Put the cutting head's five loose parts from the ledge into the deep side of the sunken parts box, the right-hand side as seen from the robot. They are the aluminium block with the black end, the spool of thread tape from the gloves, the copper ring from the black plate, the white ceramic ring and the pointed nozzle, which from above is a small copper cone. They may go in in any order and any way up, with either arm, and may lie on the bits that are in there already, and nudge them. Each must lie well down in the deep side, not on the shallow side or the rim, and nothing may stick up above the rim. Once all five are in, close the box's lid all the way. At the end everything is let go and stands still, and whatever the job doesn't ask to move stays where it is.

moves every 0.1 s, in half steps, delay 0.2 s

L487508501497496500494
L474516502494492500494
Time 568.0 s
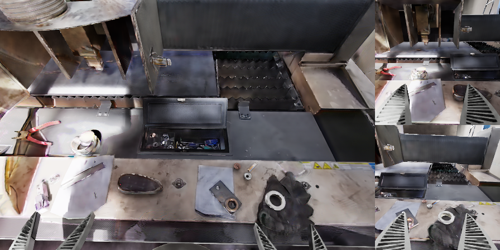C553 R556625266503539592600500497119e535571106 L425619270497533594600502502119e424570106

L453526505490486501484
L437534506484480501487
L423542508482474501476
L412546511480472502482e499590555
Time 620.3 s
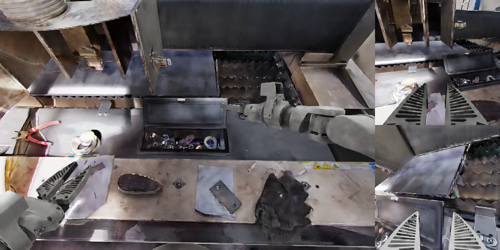C553 R539637375451556567587536534069e595563239 L421626303520534592598502478039e389591141

R491508511
R484516521
R472528531
R464534541
R467520523501494499495
R470504500502490496495
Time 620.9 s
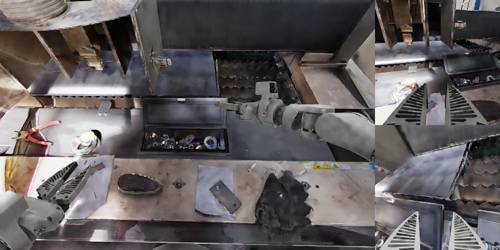C553 R536640381451555567587536534069e589565243 L421626303520534592598502478039e389591141

R491488478503484489490
R501468466506478483493
R505458455511468479490
R505456446515462475494
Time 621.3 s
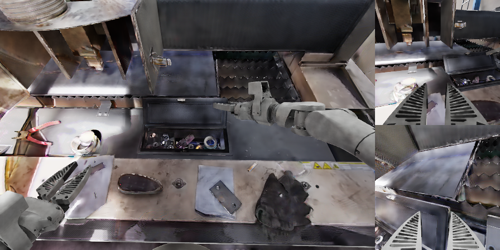C553 R532641380449557564586530542059e586565245 L421626303520534592598502478039e389591141

R504462448517462474491
R502468452519462474494e535476476
R500474459524462475492e529486476
R499480460525462477495
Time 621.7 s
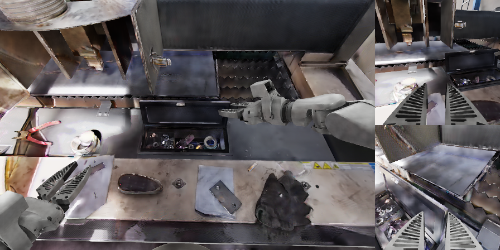C553 R534637370445562557577512562048e594558242 L421626303520534592598502478039e389591141

R500500500500500500500
R500500500500500500500
R506522483508486485500
R499504484503492494500
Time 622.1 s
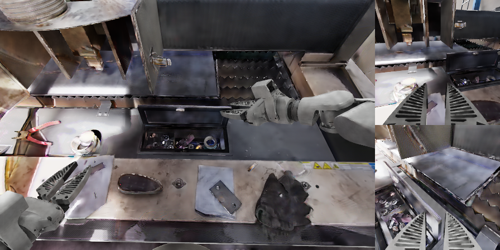C553 R535635366444562555569499572040e597556240 L421626303520534592598502478039e389591141

R501494501
R504496502
R504498502
R504498502
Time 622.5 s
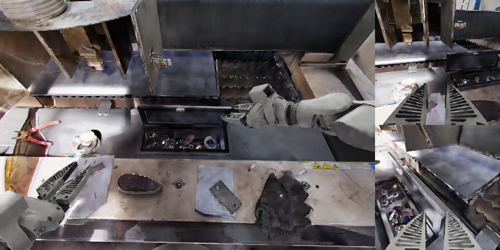C553 R535637364444563553565495575040e597556239 L421626303520534592598502478039e389591141

R504500502
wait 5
R499498496503496497505
R496498490506492497505
R491492487510486496507
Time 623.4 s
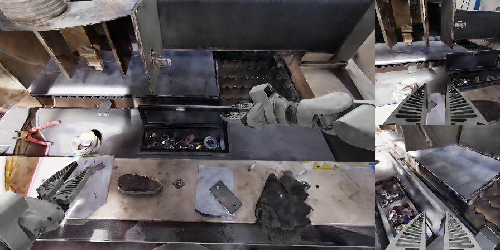C553 R535637364444564553565494576041e597556239 L421626303520534592598502478039e389591141

R491492481514480492505
R492492477516476488500
R494490479519474485500
R494488481522472485500
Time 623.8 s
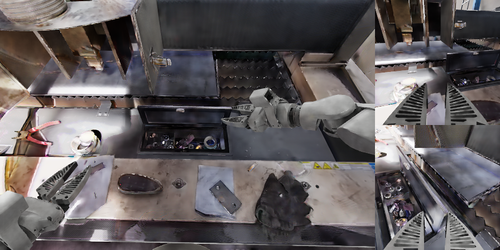C553 R535637361443563552556484581048e599556237 L421626303520534592598502478039e389591141

R494490481522472485500
R497494481522474485500
R498494483522476485500
R495494483522476485500
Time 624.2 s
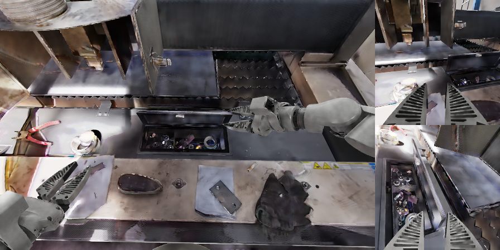C553 R535636357441563550539468586048e601555235 L421626303520534592598502478039e389591141

R495494483522474485500
R494494484522474485500e505510490
R496496484523476487500e506510489
R497510476522476488500
